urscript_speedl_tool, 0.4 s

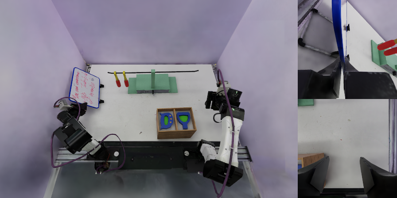R 367 736 414, 1 67 74, 100 2 -4, 60. L -446 836 472, -4 15 99, 74 -66 14, 5. Camera 950, -1 86 52, 100 1 0

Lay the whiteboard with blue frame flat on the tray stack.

speedl(in_tool([0.004, 0.012, 0.007, 0.01, 0.05, 0.00]), a=5) # right
rq_move(81) # right
speedl(in_tool([0.019, 0.012, -0.003, 0.01, 0.01, -0.02]), a=5) # left
rq_move(255) # left
